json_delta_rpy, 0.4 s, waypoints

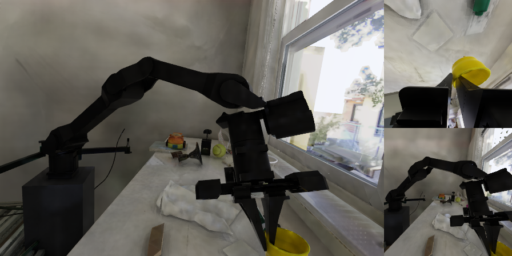R 397 -415 60, 0 -52 -85, 92 -33 20, 3. Camera 217 -619 248, 27 95 -14, 96 -26 8

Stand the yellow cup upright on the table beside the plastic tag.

{"arm": {"position": {"x": 1.1, "y": 0.7, "z": 0.8}, "rotation": {"roll": -0.1, "pitch": 0.2, "yaw": -0.1}, "grip": 0.00}}
